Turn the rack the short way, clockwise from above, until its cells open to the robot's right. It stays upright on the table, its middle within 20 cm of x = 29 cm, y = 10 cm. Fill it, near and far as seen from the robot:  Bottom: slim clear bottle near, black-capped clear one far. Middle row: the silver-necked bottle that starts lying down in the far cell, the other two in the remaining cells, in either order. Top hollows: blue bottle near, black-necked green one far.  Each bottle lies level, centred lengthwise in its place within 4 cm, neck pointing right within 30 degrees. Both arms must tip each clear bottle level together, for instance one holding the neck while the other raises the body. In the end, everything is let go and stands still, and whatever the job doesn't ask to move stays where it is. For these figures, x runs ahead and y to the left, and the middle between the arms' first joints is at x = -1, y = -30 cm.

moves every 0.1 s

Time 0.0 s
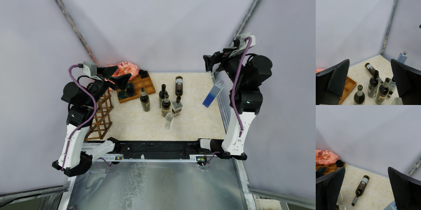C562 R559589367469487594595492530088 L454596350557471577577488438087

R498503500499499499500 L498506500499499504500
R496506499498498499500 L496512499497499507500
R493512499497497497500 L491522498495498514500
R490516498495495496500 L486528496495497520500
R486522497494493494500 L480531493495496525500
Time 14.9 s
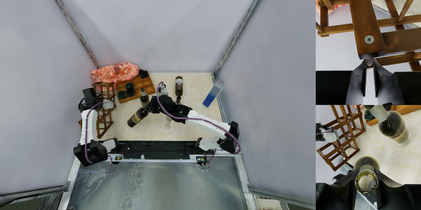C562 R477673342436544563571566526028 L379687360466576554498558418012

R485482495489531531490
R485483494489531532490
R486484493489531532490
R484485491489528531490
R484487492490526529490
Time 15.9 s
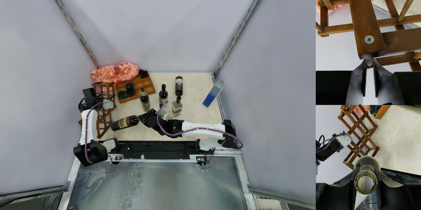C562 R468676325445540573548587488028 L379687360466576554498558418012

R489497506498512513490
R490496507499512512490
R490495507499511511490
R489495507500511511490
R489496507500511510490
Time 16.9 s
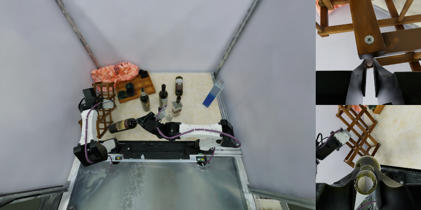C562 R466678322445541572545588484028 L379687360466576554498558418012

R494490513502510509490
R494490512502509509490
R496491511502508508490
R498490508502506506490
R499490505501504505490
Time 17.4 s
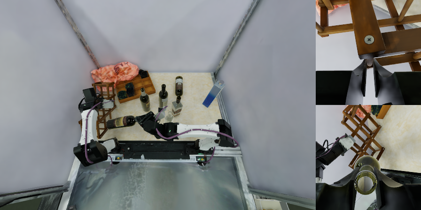C562 R464677324448538576539590482028 L379687360466576554498558418012

R500494503501502503490
R500498500
hold
R500501498
R500502498
R501502499
R501502499
R501502499
R501502499
R500502499
R501502499
R495506498500498497490
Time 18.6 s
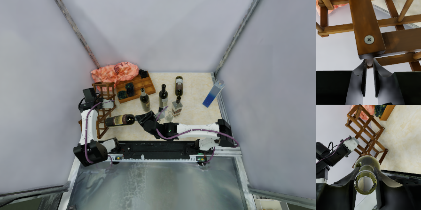C562 R464675325448535578535592482028 L379687360466576554498558418012

R490511496500498495490
R486517494499497494490
R482521492499497493490
R480517491499497494490
R479510491500497495490
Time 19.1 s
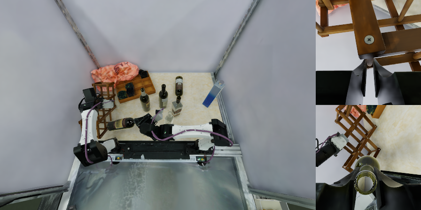C562 R460684323450540577544588482028 L379687360466576554498558418012

R480499495
R482491498
R485486503500500503490
R487485505500501504490
R488484505500501504490
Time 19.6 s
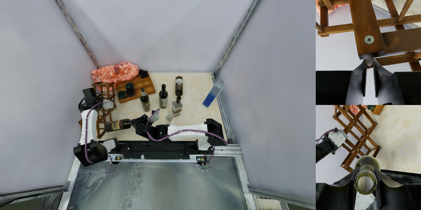C562 R456685322449541576545588483028 L379687360466576554498558418012

R488484505500500504490
R488483503500500504490
R488481502500500505490
R487482500500499504490
R486483498500499504490
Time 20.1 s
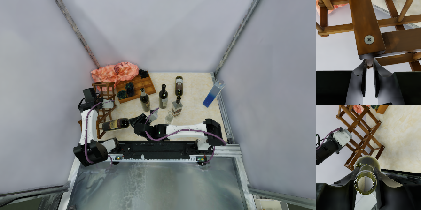C562 R453682323448539576543589483028 L379687360465576554498558418012

R482481498500499507490
R478479497500499509490
R478485497500499512490
R477490498500499516490
R481499499499499519490
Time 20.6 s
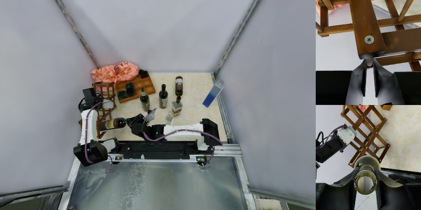C562 R448681322446535576537591484028 L379687359465576554498557418012

R486510499499499521490
R488515499498499522490
R489515499498499523490
R489514500498499523490
R489514500497499523490
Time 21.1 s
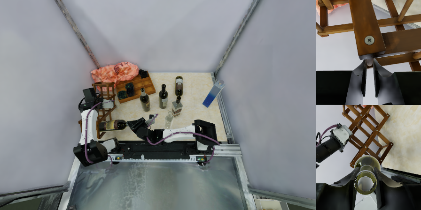C562 R447692322441526576522596484028 L379687359465576554498557418012

R489513499497499522490
R489513499497498522490
R490512499498498521490
R490513499498498520490
R486518498498497516490
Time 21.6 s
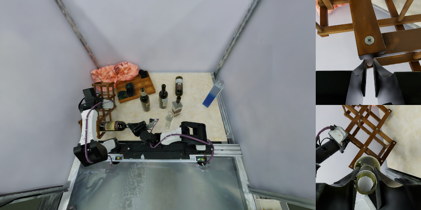C562 R444702322438516577505598483028 L379687359465576554498557418012

R484525498498497512490
R481531498499497506490
R478537498499496500490
R477538498500496494490
R474534498501496491490
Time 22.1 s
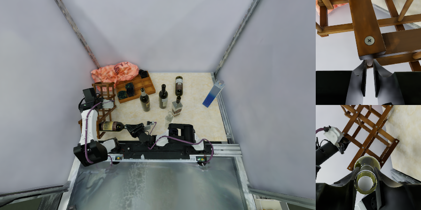C562 R438708322437509577492598482028 L379687359465576554498557418012

R473532497501496489490
R474530497501496488490 L501501501
R476530497501496487490 L502501501
R479530496501496486490 L502501501
R479531496501496485490 L502501501
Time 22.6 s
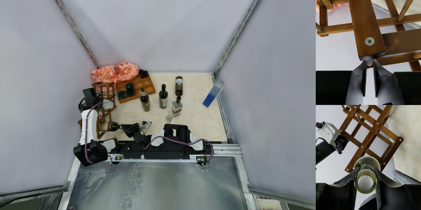C562 R429709323437508577491598482028 L379687359464576554498557418012

R477531496500496485490 L502501501
R474532495500496484490 L502501501
R466516495500496487490 L502501501
R460501496499497491490 L502501501
R462497496500497493490 L503501501
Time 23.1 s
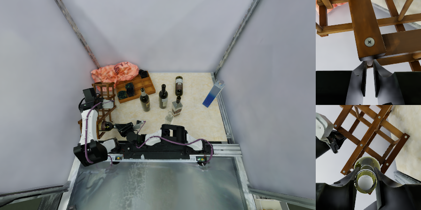C562 R418707323437511577494598482028 L379687359464576554498557418012

R467494496500497496490 L503501501
R479497496500497498490 L502501501
R487498495499497499490 L502500501
R492499495499497499490 L502500501
R493499495499497499490 L502500501
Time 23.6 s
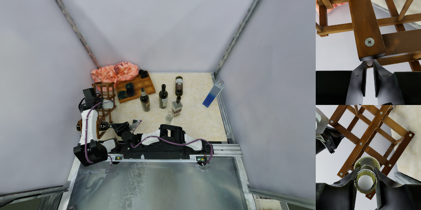C562 R413706324437512577497598482028 L379687359464576554498557418012

R493499495499497499490 L502500501
R493499495500497499490
R494500495
R495500495
R496500495
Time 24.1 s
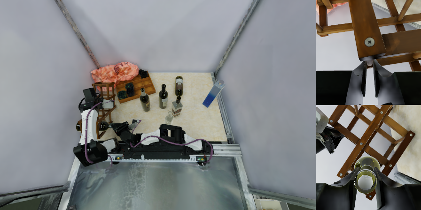C562 R413706324437513577497598482028 L379687359464576554498557418012

R497501496
R497501496
R498501496
R498501496
R498501496
R498501496
R498501496
R498501496
R498501497
R499500497
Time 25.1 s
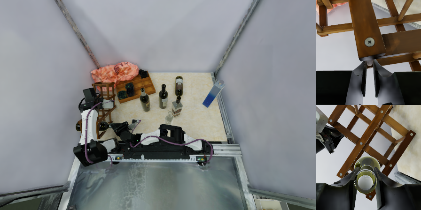C562 R412706324437512577497598482028 L379687359464576554498557418012

R499500497
R499500497
R499500497
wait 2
R502501501
R501501501
R501501501
R501501501
R501501501
R501501501
R501501501
R501504501
R501507501
R501509501
R501512501
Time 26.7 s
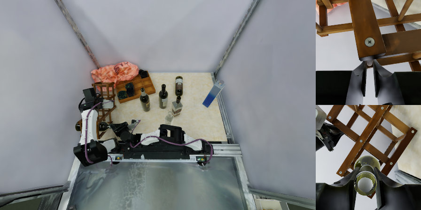C562 R411706323435512575497598482028 L379687359464576554498557418012

R501512502500501499540
R502511502500501499540
R502510502500501498540
R505520509500503494524
R506524510499503492519
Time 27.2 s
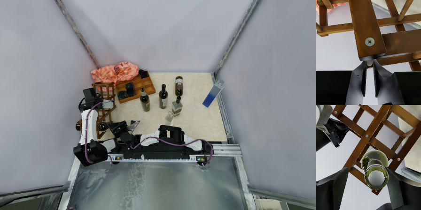C562 R410702321434507574490598482073 L378687359464576554498557418012

R505525509499502491514
R505527508499502490500
R505527508499502491500
R505525507500502491500
R505522508500502492500
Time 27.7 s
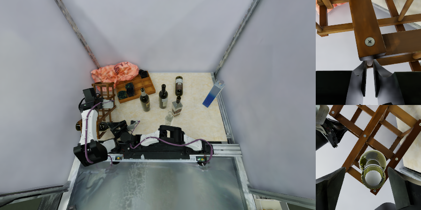C562 R410703320433509574491598481086 L378687359464576554498557418012

R505520507500503493500
R505514506500502496500
R504507505501502499500
R511500502
R518494500501503503500
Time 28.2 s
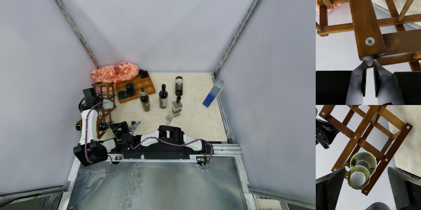C562 R412710320434514574499598480086 L378687359464576554499557418012

R530491496501503504500
R536478493501503506500
R541476490502501502500
R541483483503499497500
R533483485505496492500
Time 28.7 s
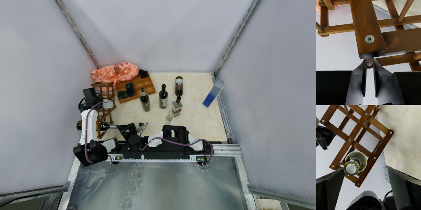C562 R426714318434517573504598480087 L379687359465576554500558418012

R527482490507493488500
R524478500509491484500
R525475507510489480500
R526469514511488480500
R527466521512488480500
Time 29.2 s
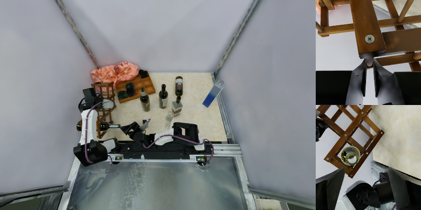C562 R435711318431527567527596488088 L379687359465576554500558418012

R528468523513487480500
R528472521513486478500
R529475520513485477500
R529475520513485477500
R528470521513485479500
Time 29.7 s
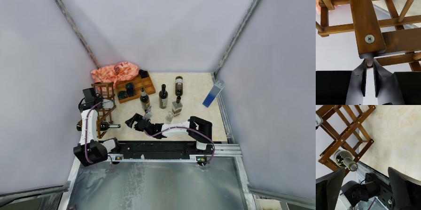C562 R446705327432539562550587502088 L379687359465576554500558418012

R525463522513485481500
R524458523514484483500
R524456524514484483500
R525457525514484483500
R525458525514484482500
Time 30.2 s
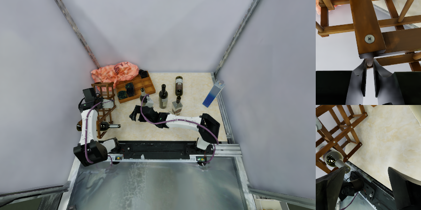C562 R455698337434550556569570519088 L379687359465576554500558418012

R526459525515483483500
R527459525515483483500
R527459525515483483500
R525458525516483483500
R523460526516483483500
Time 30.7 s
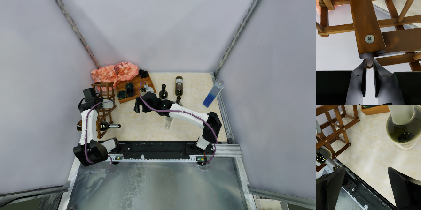C562 R463687349437558552577551538088 L379687359465576554500558418012

R521467527515483482500
R518476528514483481500
R516481528513483480500
R513482526513483481500
R511479525514484483500
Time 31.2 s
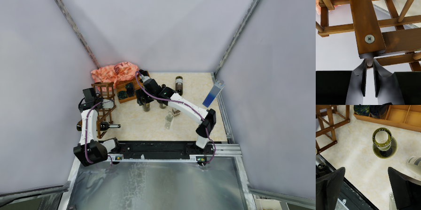C562 R469676361441564549577526558088 L379687359465576554500558418012

R507478523514484485500
R504477523514485486500
R499477523513486489500
R496479522513488492500
R496483518511491495500
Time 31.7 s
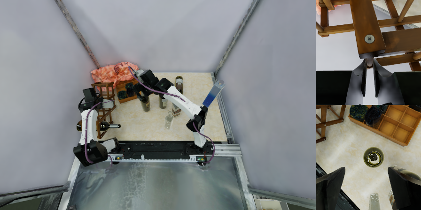C562 R467670370443566549569508572088 L379687359465576554500558418012

R497483514509493497500
R498484510507496499500
R499484507506497501500
R502487505505498501500
R501487505505499502500
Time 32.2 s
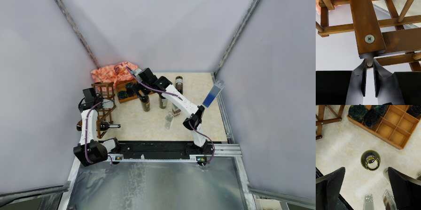C562 R467670372443567548566503575088 L379687359465576554500558418012

R501487505504499502500
R501486505504499503500
R500486505504500503500
R500488504503500503500
R499489502503500503500
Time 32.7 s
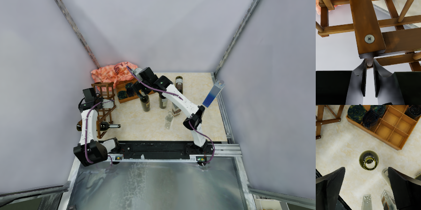C562 R467668372443566549566501575088 L379687359465576554500558418012

R498491502503500503500
R499493501502500502500
R499494501
R500495499
R501496499
R501496499
R501496499
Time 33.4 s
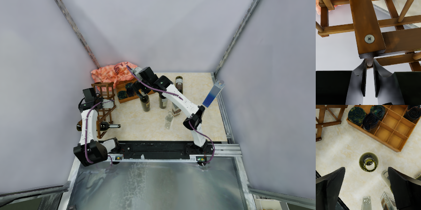C562 R466667373442564550566501575088 L379687359465576554500558418012

R501496499
R501497499
R501497499
R501497499
R501497499
R501497499
R501498499
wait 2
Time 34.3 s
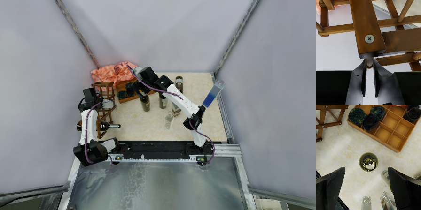C562 R467666373441564550566501575088 L379687359465576554500558418012

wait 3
R497507503500500501500
R495513505501500501500
R493523508501501502500
R492529511502501502500
R491534513
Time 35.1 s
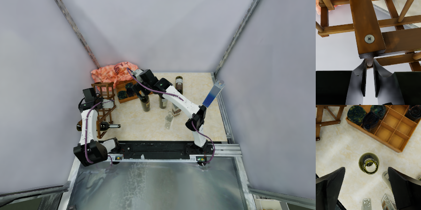C562 R466673373442564550566501575088 L379687359465576554500558418012

R492534514
R494530511501501501500
R497526508500501500500
R497514506
R499512504
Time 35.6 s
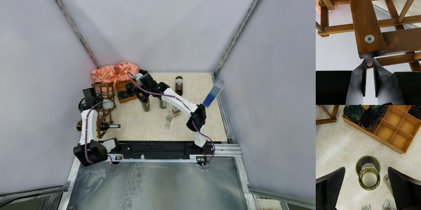C562 R465682376442563551566501575087 L379687359465576554500558418012

R500510503
R501509503
R501509502499500499460
R501508502499500499460
R501508501499500499460
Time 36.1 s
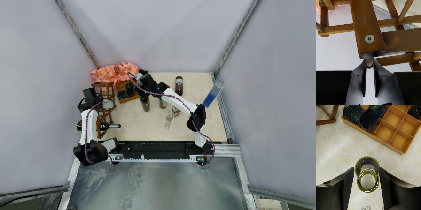C562 R465682376442563551567501574047 L379687359465576554500558418012

R500507500499500499460
R500505500499500500460
R499503500500500500470
R499503500500500500472
R499503500500500500472
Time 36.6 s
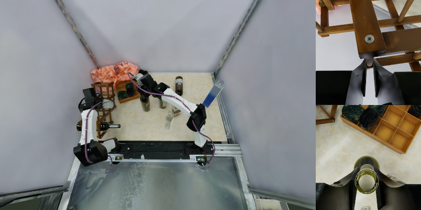C562 R465683377442563551567501574028 L379687359465576554500558418012

R499503500500500500472
R503498497498500498490
R507495493496500496490
R507485493496500496490
R507476494497500496490
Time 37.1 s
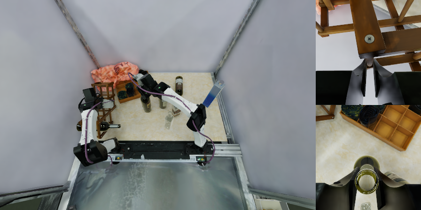C562 R467683375444567549567501574028 L379687359465576554500558418012

R501465499500500500490
R495457503503500503490
R491454507505500506490
R489455508506500508490
R491467506505500506490
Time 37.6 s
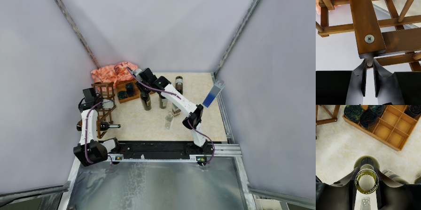C562 R466672376444566549567501574028 L379687359465577554500558418012

R493479503504500505490
R495485502503500503490
R494487503503500504490
R493486503504500504490
R492485504504500505490
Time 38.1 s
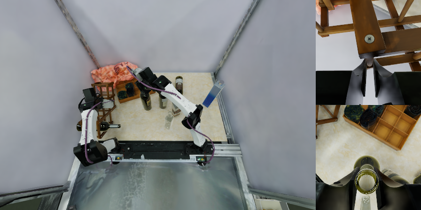C562 R467672375444567549567501574028 L379687359465577554500558418012

R492484505504500505490
R493485505504500505490
R495488504503500504490
R497493502502500502490
R499496501
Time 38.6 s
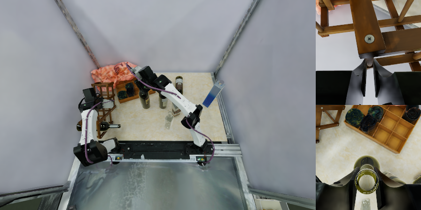C562 R465669377442564551567501574028 L379687359465577554500558418012

R499496501
R499498501
hold
hold
hold
